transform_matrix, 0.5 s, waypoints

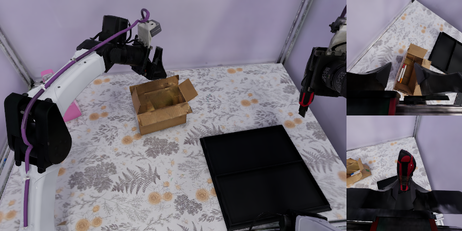R 303 -385 313, 84 -21 -50, -24 -97 1, 35. L 518 1 209, 43 -75 -50, -82 -56 13, 70. Camera -105 -3 718, 63 -5 -77, -9 -100 -1
right matrix: 0.486 -0.240 0.840 0.303 -0.111 -0.971 -0.213 -0.385 0.867 0.010 -0.499 0.313; gripper: 0.035
left matrix: 0.374 -0.820 0.433 0.518 -0.357 -0.558 -0.749 0.001 0.856 0.126 -0.501 0.209; gripper: 0.070

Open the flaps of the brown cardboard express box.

right matrix: 0.486 -0.249 0.838 0.302 -0.113 -0.968 -0.223 -0.385 0.867 0.014 -0.499 0.312; gripper: 0.000
left matrix: 0.228 -0.928 0.294 0.510 -0.495 -0.370 -0.786 0.020 0.838 0.033 -0.544 0.192
